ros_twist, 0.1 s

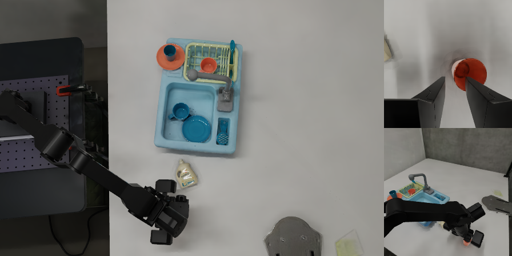R 446 -346 76, 24 -14 -96, -14 -99 11, 21. Camera 519 -348 1207, 1 24 -97, 100 -8 -1

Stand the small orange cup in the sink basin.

twist: {linear: {x: 0.016, y: -0.006, z: -0.045}, angular: {x: 0.00, y: 0.00, z: 0.00}}
gripper: {position: 0.020}
